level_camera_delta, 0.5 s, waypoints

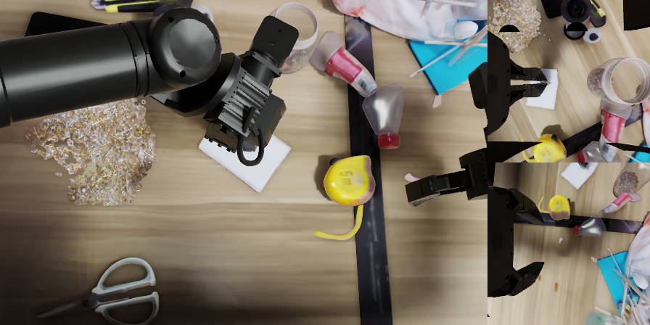R 410 791 151, 0 100 -2, 99 1 13, 100. L 110 840 240, 3 100 5, 89 0 -46, 7. Camera 861, 14 96 23, 99 -14 0

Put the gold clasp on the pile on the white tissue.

R500500500500500500499 L489468507500502500520
